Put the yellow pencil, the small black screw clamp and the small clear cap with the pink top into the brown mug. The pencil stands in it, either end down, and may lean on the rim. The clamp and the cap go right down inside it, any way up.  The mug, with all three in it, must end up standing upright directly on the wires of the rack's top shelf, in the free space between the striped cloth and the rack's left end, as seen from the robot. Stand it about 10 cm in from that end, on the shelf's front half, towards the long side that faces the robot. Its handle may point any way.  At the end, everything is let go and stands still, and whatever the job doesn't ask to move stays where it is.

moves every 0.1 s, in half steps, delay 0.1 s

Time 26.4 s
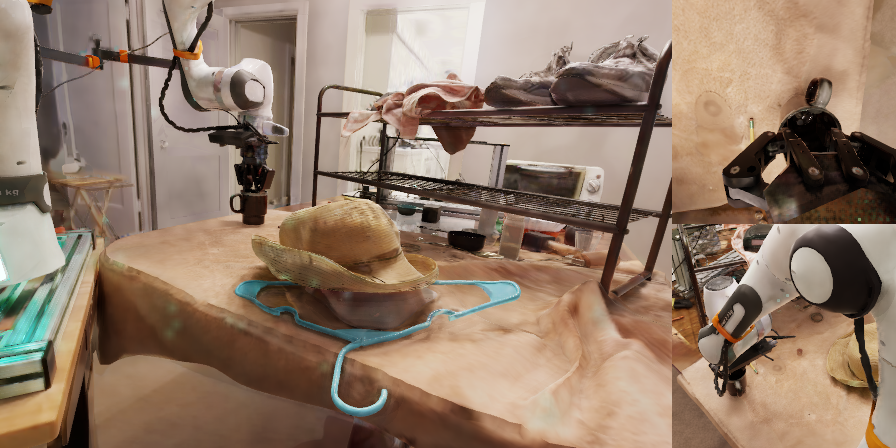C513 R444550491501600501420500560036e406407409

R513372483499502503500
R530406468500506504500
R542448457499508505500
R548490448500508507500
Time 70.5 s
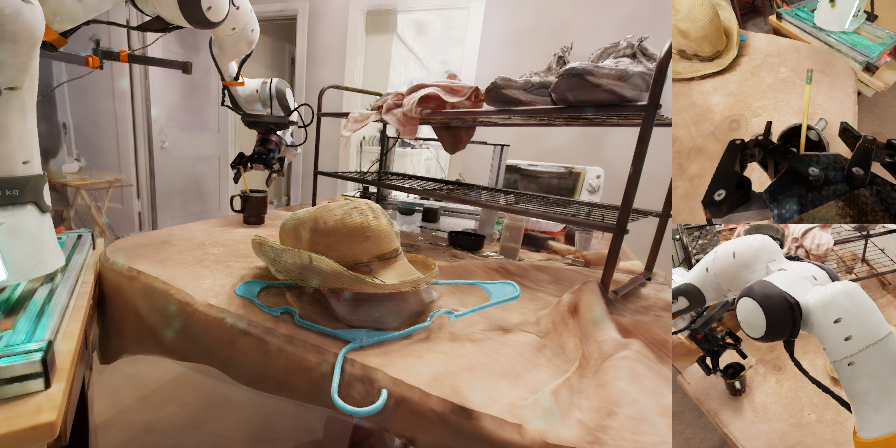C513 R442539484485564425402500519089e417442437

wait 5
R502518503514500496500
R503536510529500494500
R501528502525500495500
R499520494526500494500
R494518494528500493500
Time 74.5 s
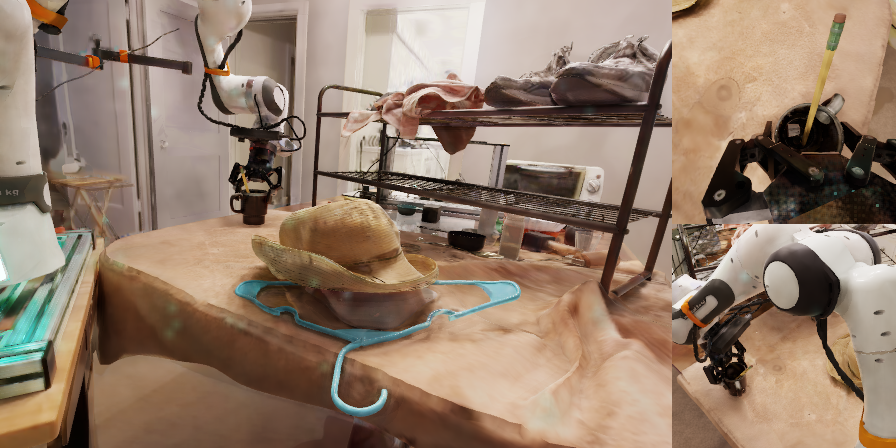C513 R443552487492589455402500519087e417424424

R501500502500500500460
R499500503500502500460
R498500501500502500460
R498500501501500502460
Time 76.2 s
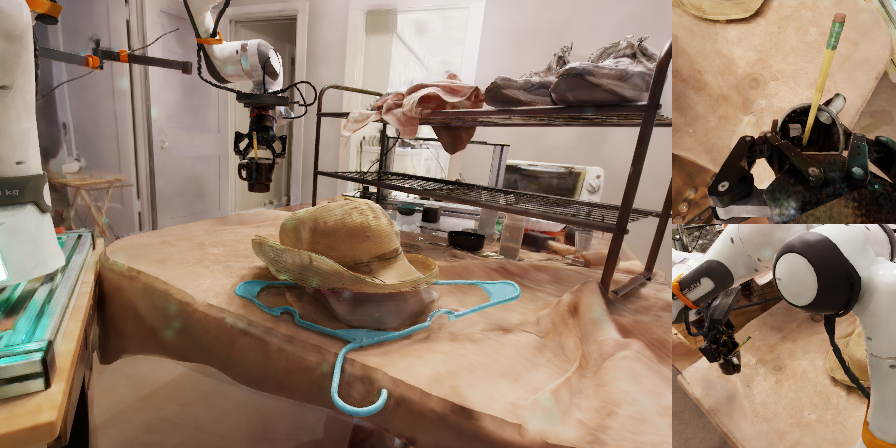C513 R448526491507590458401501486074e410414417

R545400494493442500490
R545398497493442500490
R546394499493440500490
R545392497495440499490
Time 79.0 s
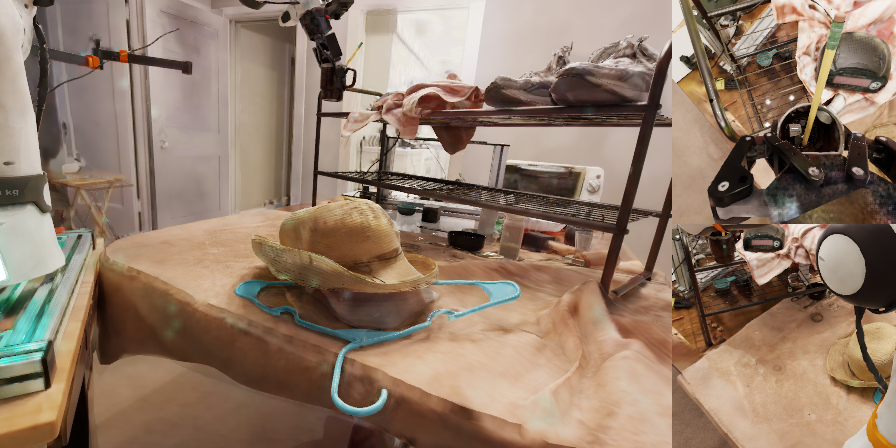C513 R497466514544589512531498405074e407404402

R546496550505486504490
R545496548504488502490
R535494540504490502490
R531496537502492503490
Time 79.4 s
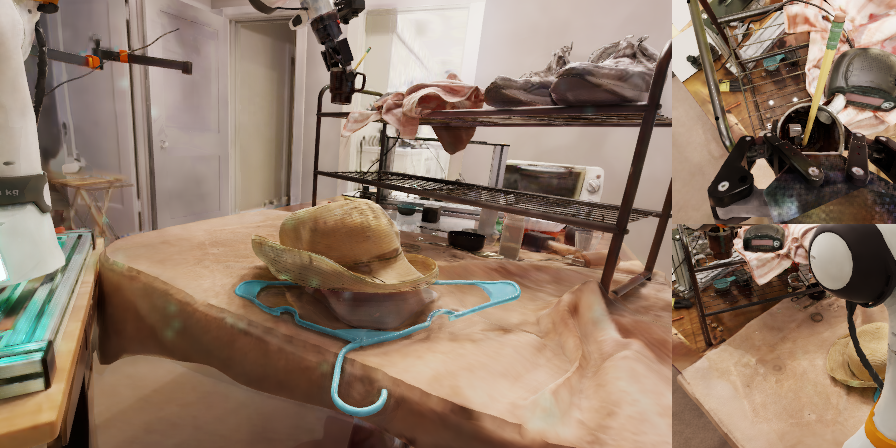C513 R503467518542589515536499407074e413408405

R526496533501494502490
R524496532
R520496530
R521496527
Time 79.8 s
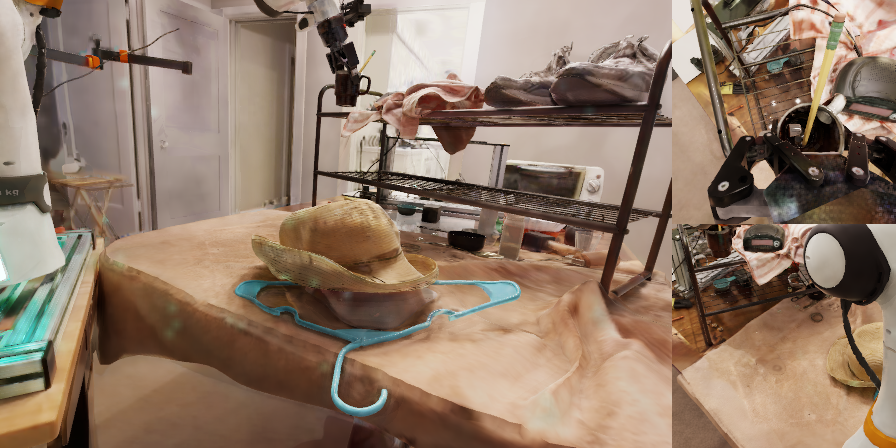C513 R506468521541589517537501407074e416411407

R521496525
R524496521
R521494516
R516492511
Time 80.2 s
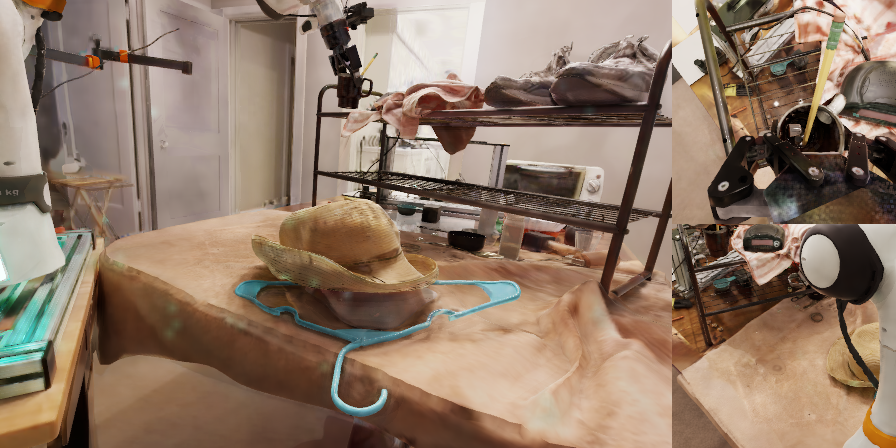C513 R508469524541589519538502407074e418413409

R512490509
R510490506
R509490504
R508490505
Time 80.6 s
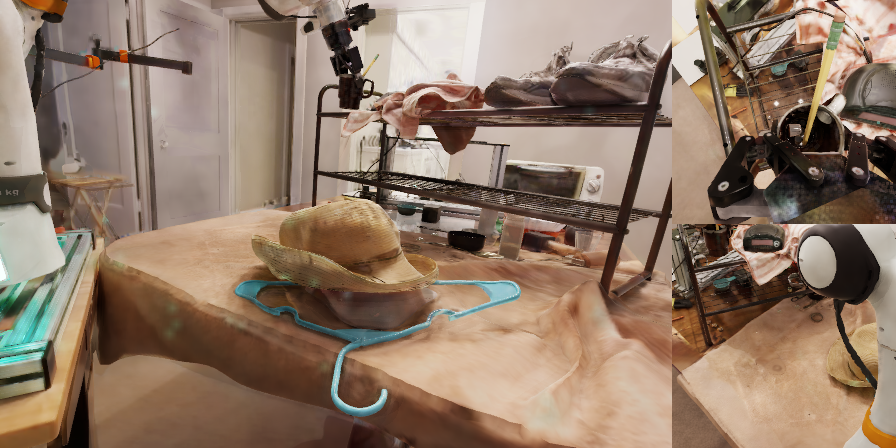C513 R509469525541590518538501408074e419415411

R506492503
R505496501
R504498500
hold
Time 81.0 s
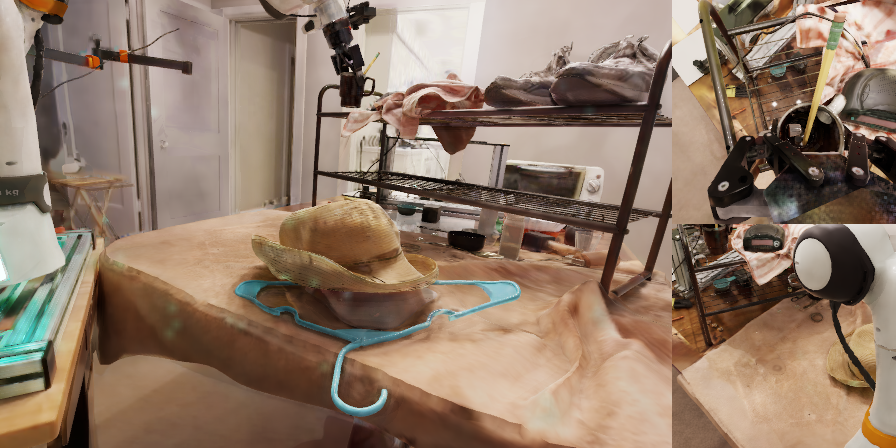C513 R510468525541589517539500408074e419415412

hold
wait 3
R497510499
R497520499
R498526501
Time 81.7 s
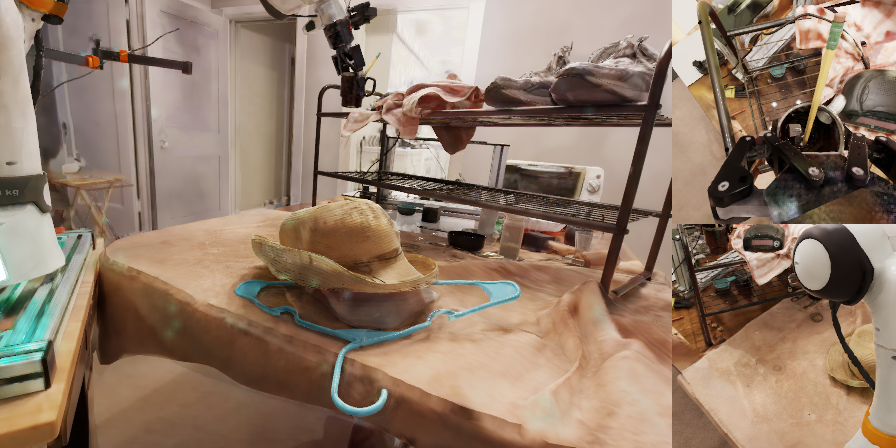C513 R510468525541590517539500408074e419416412

R498530501
R498528501
R499524503
R502522503
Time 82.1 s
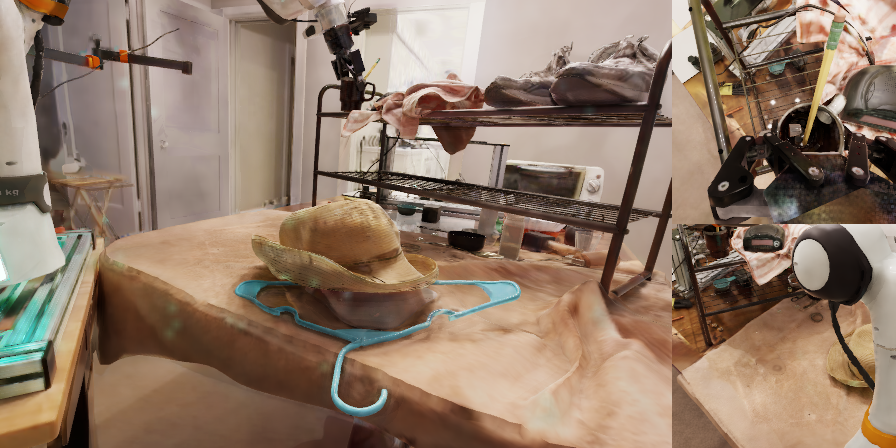C513 R510472525540590516539499408074e420416413

R502522503
R502518503505500497490
R499512503506500499490
R499508503506502499490
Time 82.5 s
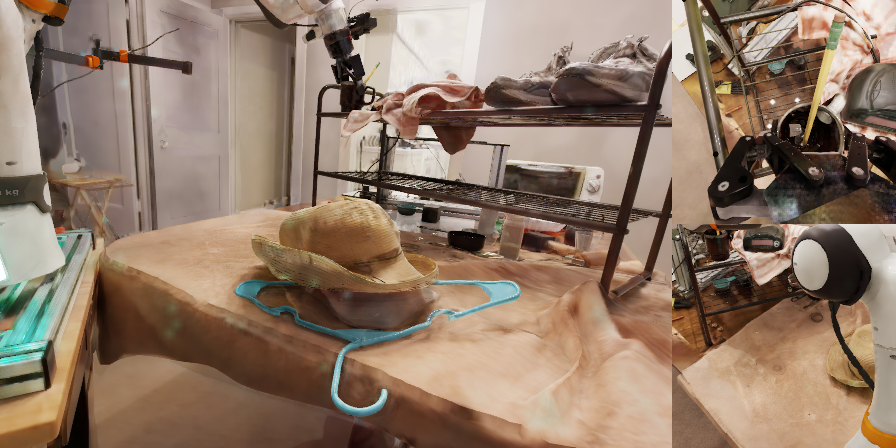C513 R510474525540590516540498408074e420417413

R498506501
R498506501
R498506501
R499506498
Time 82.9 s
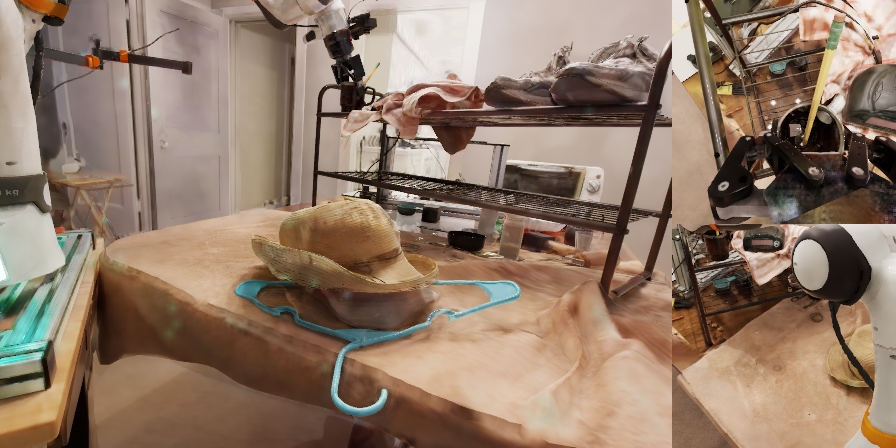C513 R510474526541590517540499408074e420417413

R497506495
R496504493
R495504491
R496504493
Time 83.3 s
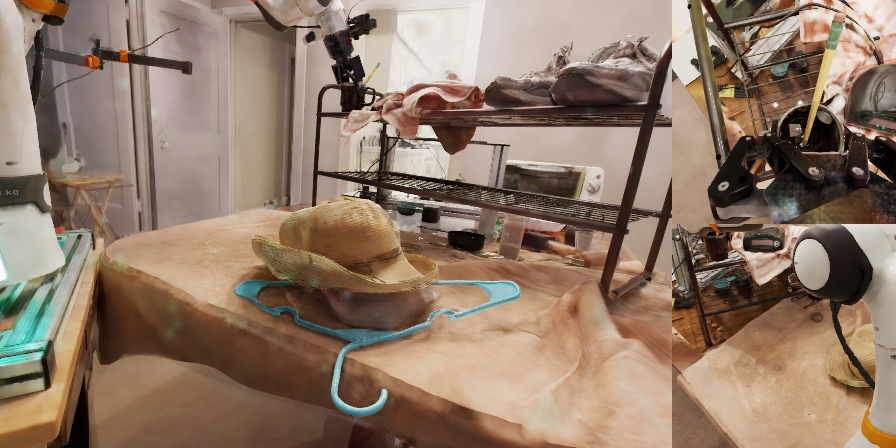C513 R511474527541589518539501408074e420416412

R496504493
R497504495
R498504497
R498504497
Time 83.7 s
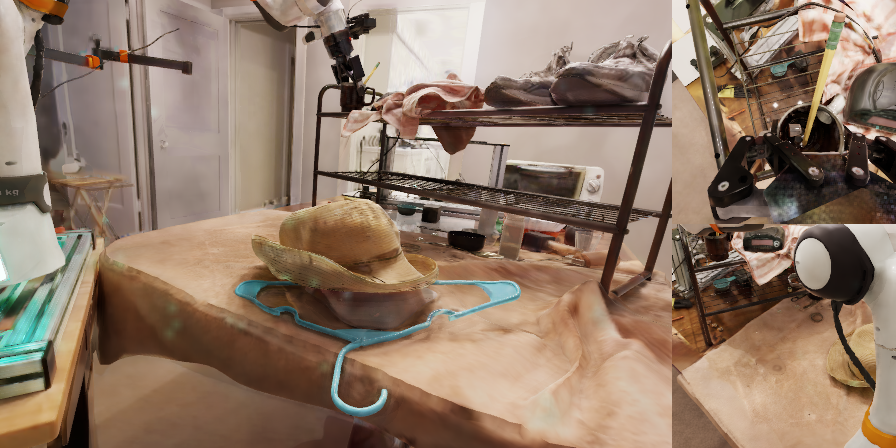C513 R510474526542589518539501408074e420416412

R498504497
R498504497
R498504497
R498504497
R498504497
R498504497
R498504497
R498504497
R499504498498498501514
R499504498498498501514
R499504498498498501514
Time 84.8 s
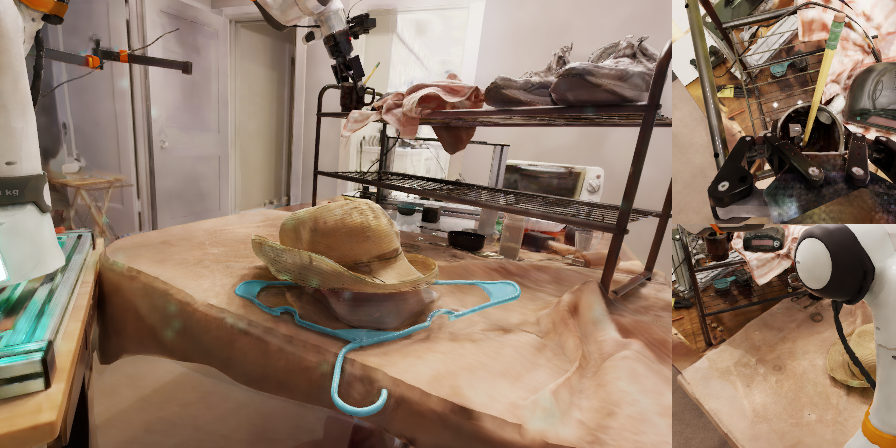C513 R510475525541589518538501408077e420416412

R500498504500498500508
R502488511
R501486513
R503486512
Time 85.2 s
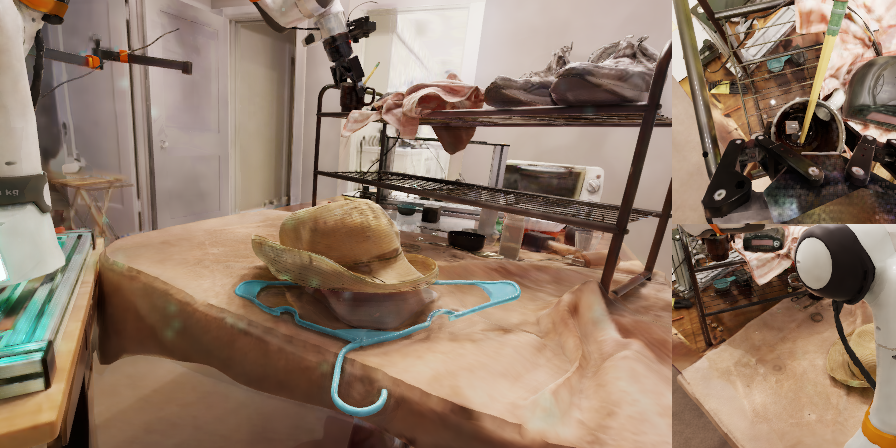C513 R510477524540590516538499408088e420416411

R503488510
R502492508
R501496506
R501500506
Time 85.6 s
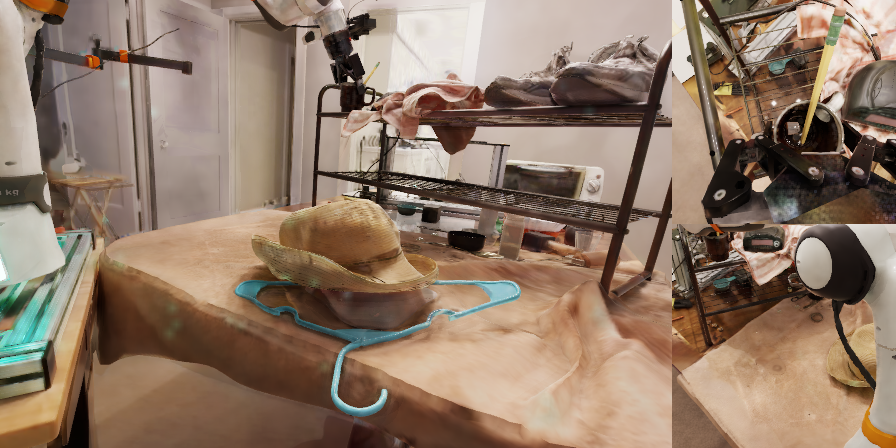C513 R510475525541590517539500408088e420416411

R482460497
R461418488
R442382476
R429360465
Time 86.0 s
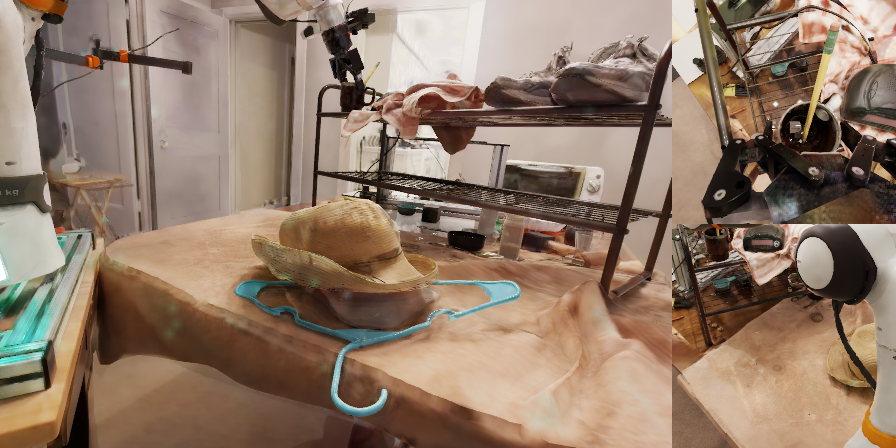C513 R508469526541589518539501408088e418414411

R444396468
R467444475
R488488484
R499516491
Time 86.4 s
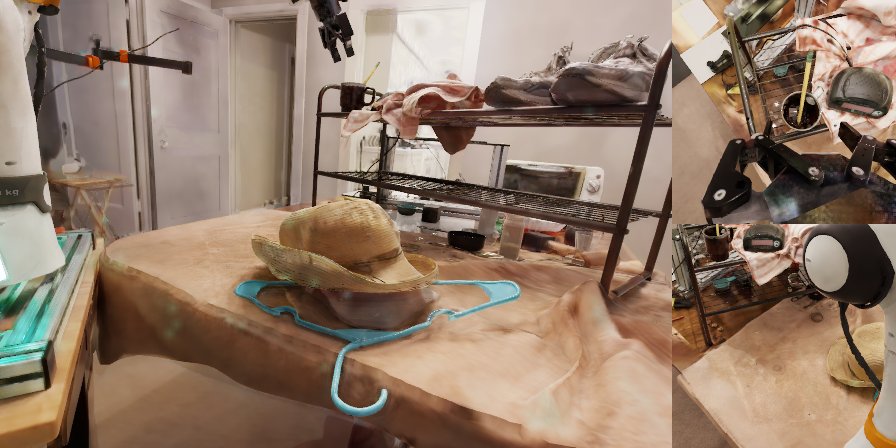C513 R500451523542589519540501408088e412409407

R500522493
R502518492
R503512494
R501504495
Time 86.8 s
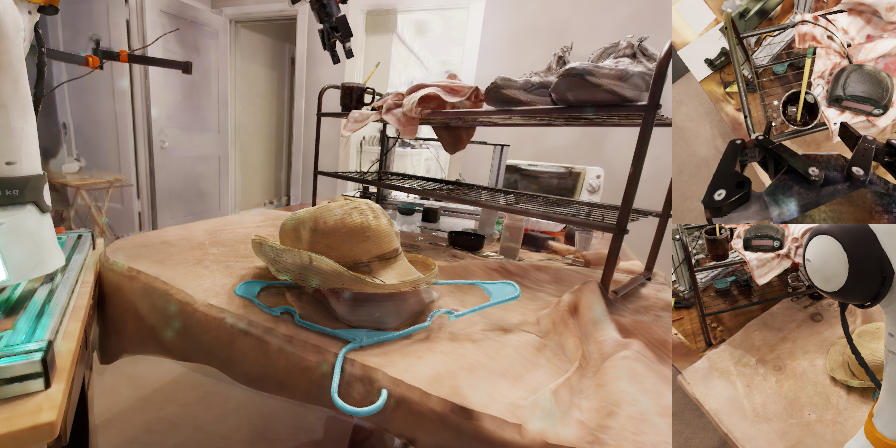C513 R500453522541589518539500408088e412409407

hold
hold
hold
hold
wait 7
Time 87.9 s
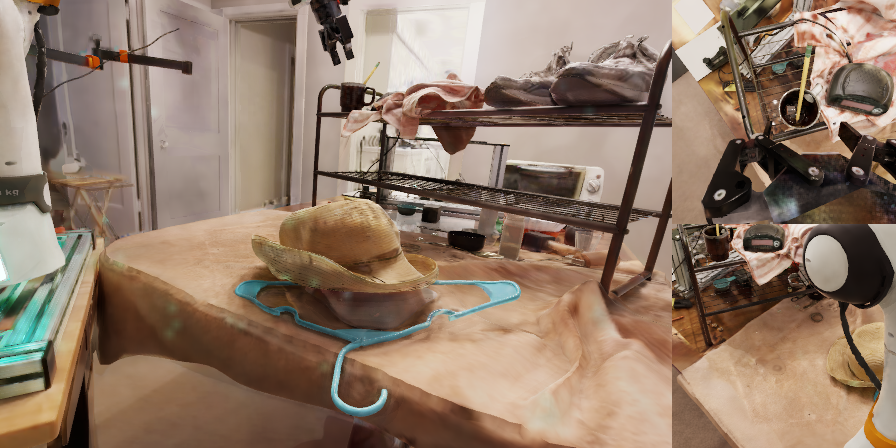C513 R500454522541590518539500408088e412409407

hold
hold
hold
hold
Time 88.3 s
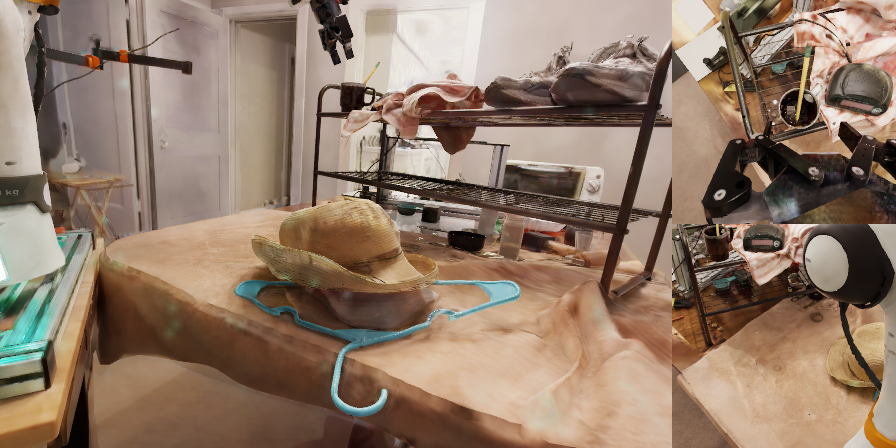C513 R500453521541590518539500408088e412409407

done
